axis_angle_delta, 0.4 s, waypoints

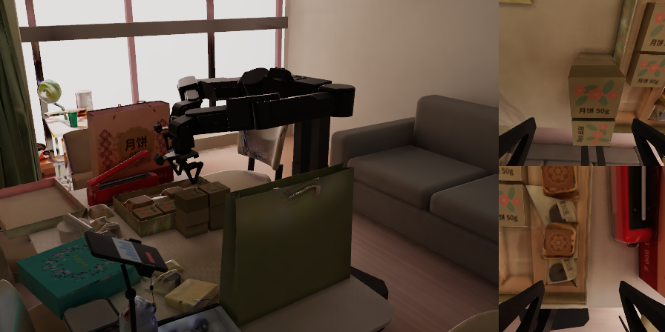R 461 -346 205, 26 -4 -97, -16 -99 0, 78. L 644 -27 231, -9 1 -100, -14 -99 0, 99. Base. Camera 1604 1256 848, -66 -67 -34, -71 70 0

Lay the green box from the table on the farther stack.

done
